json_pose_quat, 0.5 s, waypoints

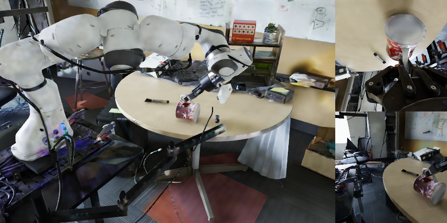R 507 -311 117, -10 70 -71, -99 -15 0, 14. Camera -433 -858 656, 71 50 -49, 57 -82 0
{"arm": {"position": [0.507, -0.311, 0.117], "rotation": [0.250, -0.701, 0.602, 0.290], "gripper": 0.014}}

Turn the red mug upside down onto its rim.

{"arm": {"position": [0.500, -0.258, 0.128], "rotation": [0.116, -0.745, 0.644, 0.131], "gripper": 0.000}}
